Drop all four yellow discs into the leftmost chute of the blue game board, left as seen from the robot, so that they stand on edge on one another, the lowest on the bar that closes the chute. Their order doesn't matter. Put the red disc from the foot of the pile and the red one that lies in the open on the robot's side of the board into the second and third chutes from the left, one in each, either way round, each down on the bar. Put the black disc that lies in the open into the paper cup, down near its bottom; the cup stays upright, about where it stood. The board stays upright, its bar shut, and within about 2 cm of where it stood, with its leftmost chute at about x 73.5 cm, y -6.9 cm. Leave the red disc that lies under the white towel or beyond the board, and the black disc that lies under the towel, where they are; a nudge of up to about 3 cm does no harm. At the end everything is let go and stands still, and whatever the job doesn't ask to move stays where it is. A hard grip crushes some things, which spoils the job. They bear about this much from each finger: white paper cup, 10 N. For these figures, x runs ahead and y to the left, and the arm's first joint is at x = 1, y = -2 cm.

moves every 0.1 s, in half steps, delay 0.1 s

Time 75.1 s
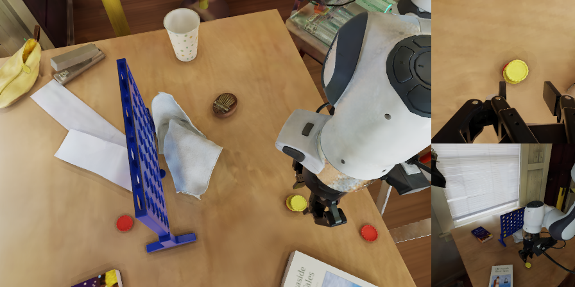C564 R541627287499600498525498403047e572483369

R498524504
R500524504
R500520502
R500514500
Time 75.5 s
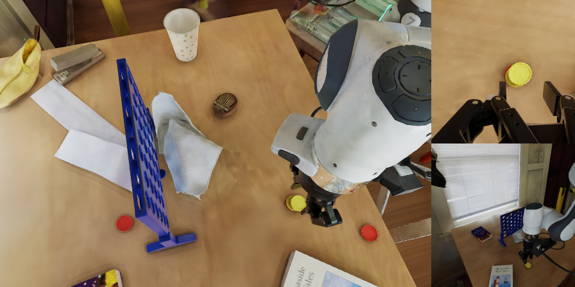C564 R541630288500600499526499403047e570485368

R500508498
R500504498
hold
hold
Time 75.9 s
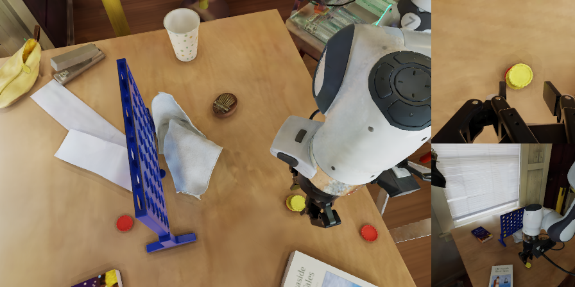C564 R541631288500600499526499403047e569486368

hold
hold
R498502504
hold
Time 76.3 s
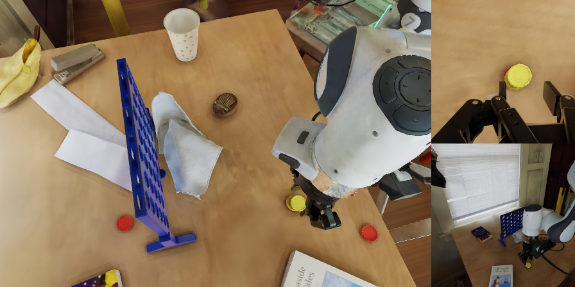C564 R541632288500600500524500403047e570486367

hold
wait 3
R502504500
R502508502
R502518502
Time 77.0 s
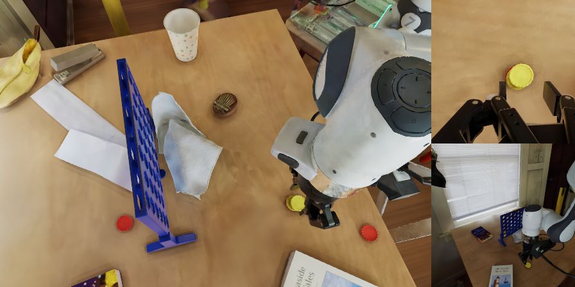C564 R541632288500600500524500403047e569486367

R500524500
R500526498
R500520494
R502518492
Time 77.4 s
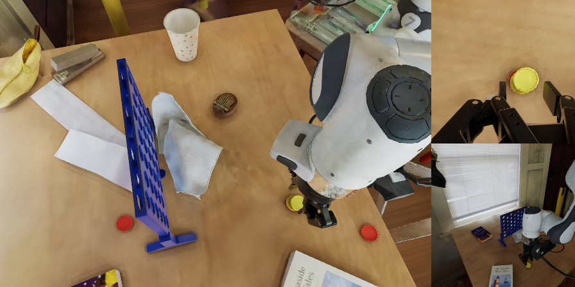C564 R541635289500600502525502403047e568487366

R502518492
R502514492
R500514490
R500514490494500500500
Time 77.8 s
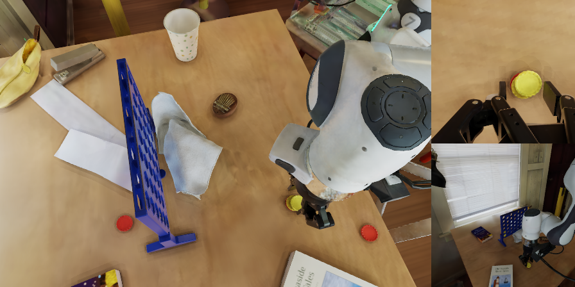C564 R541637290500600503525503403047e567489365

R500510490494500500500
R502506490494500500500
R502502490494500500500
R502500490494500500500
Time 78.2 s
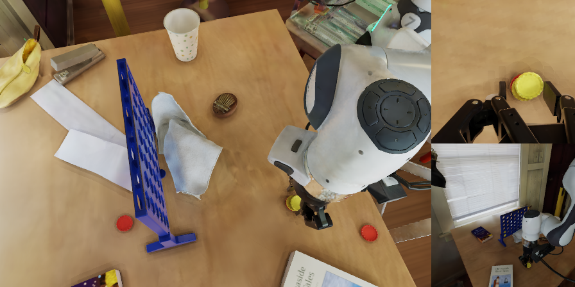C564 R541639289500600503525503403047e566490365

R502500490494500500500
R502500490494500500500
R502500494
hold
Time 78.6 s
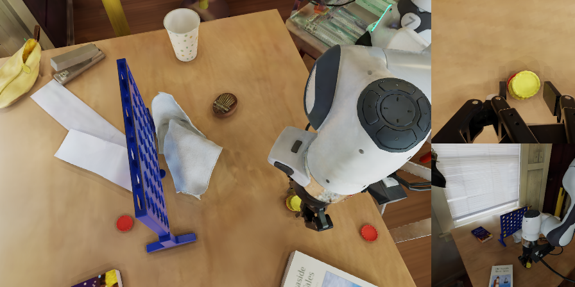C564 R541639288500600501525501403047e566490364

hold
hold
R504500504
R502500504
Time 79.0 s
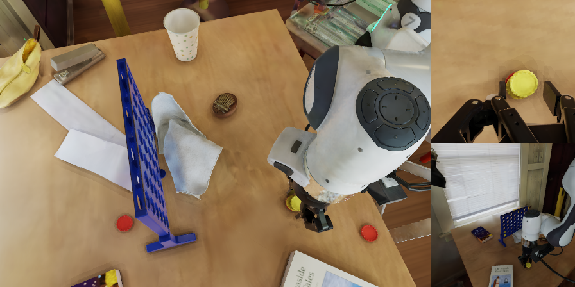C564 R541639288500600500525500403047e566490364

R502500504
hold
hold
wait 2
R498496500500500500460
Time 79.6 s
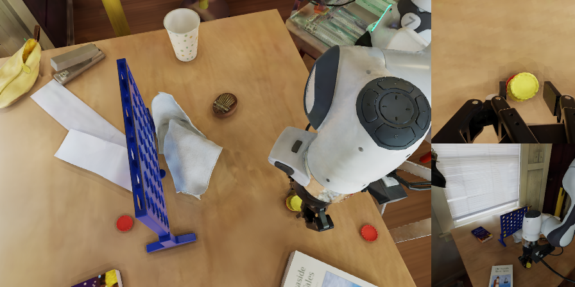C564 R541639288500600500525500403047e566490364

R498496500500500500460
R498496500500500500460
R498498500500500500466
R500498500500500500470
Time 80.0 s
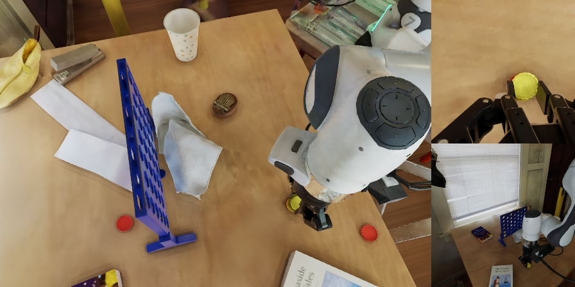C564 R541639288500600500525500403031e566490365

R500498500500500500470
R500484502500500500470
R500472502
R500444502
R504422504
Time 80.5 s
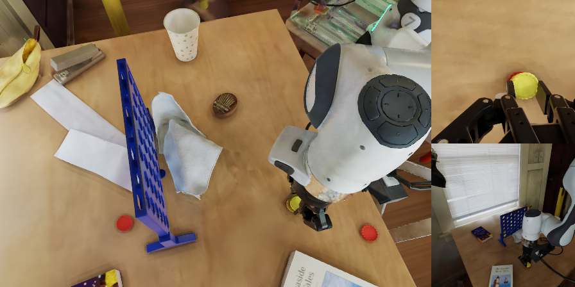C564 R541637287499600499525499403031e567489365

R500390510
R495364514
R481358517503496514490
R471360517499496528490e637420525
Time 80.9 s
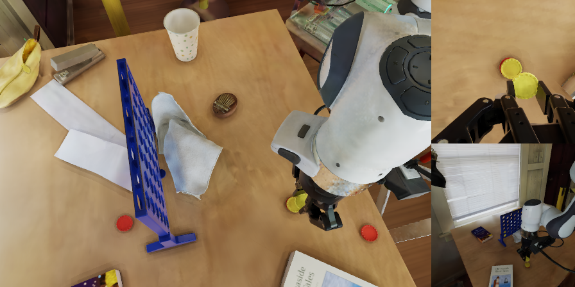C564 R539623285499600497523497403031e573482370

R465380517497496540490e641430515
R465394515494498546490
R456406510492498552490
R448412508490500554490
